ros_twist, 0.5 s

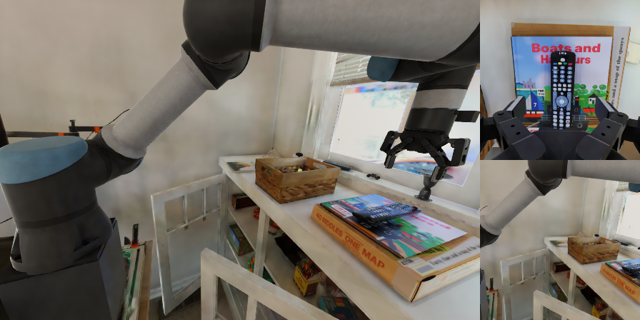R 783 -241 188, 1 1 -100, -8 -100 -1, 85. Camera 213 -420 303, 40 87 -27, 91 -40 6

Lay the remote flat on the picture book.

twist: {linear: {x: 0.002, y: -0.001, z: -0.002}, angular: {x: 0.00, y: 0.00, z: 0.00}}
gripper: {position: 0.085}
